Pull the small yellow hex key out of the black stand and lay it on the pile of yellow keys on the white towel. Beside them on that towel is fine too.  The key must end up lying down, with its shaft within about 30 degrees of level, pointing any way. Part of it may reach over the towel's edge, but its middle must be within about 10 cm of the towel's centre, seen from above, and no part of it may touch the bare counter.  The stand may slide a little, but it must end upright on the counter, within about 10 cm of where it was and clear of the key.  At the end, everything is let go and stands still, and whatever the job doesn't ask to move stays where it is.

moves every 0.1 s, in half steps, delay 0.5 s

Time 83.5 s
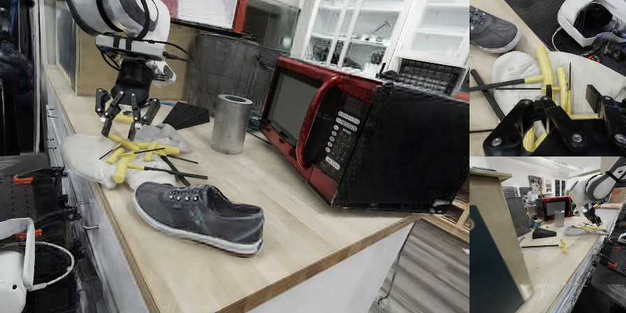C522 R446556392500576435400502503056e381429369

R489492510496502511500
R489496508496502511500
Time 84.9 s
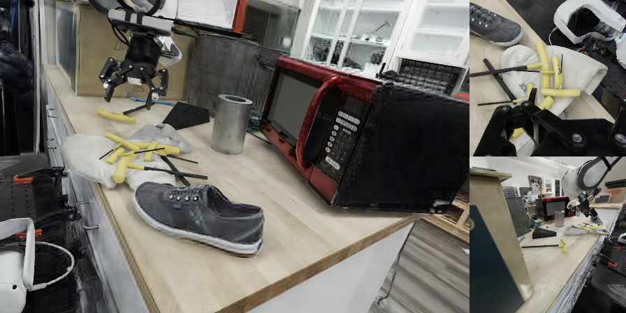C522 R445545404498575434400499502088e381429371

hold
hold
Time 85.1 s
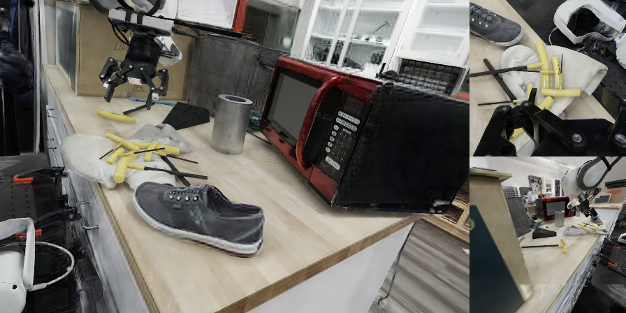C522 R445545404498575434400499503088e381429371

hold
hold
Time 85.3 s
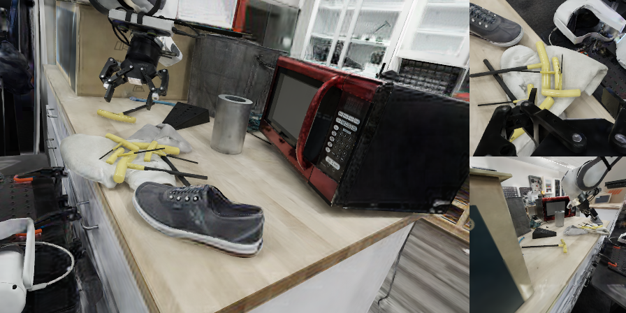C522 R445545404498575434400499503088e381429371

hold
hold
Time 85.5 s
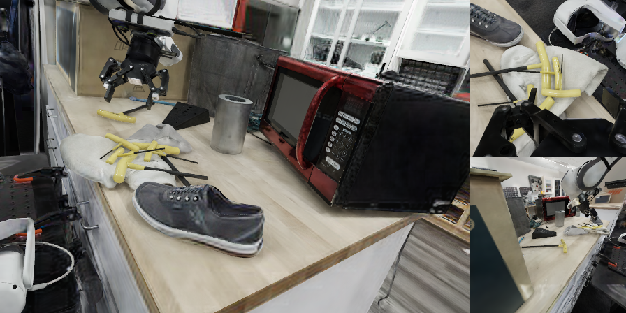C522 R445545404498575434400499503088e381429371

hold
hold
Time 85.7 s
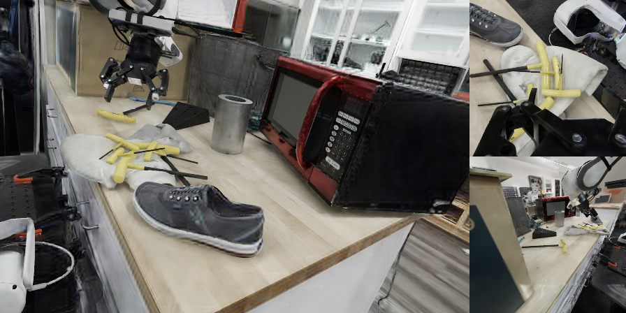C522 R445545404498575434400499503088e381429371

hold
hold
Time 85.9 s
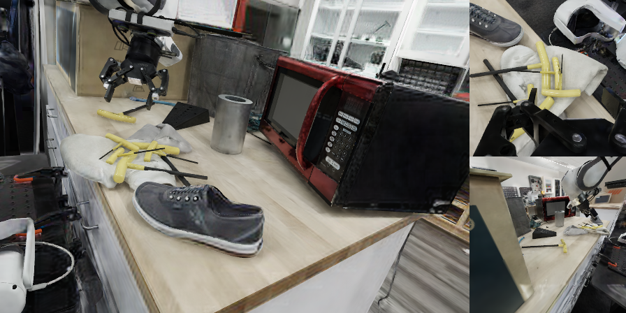C522 R445545404498575434400499503088e381429371

hold
R498502498
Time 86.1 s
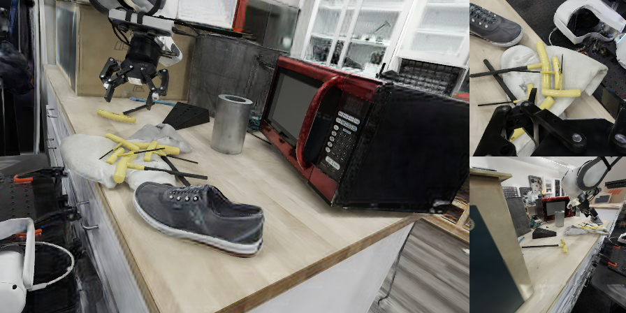C522 R445544404498575434400499503088e381429371

done
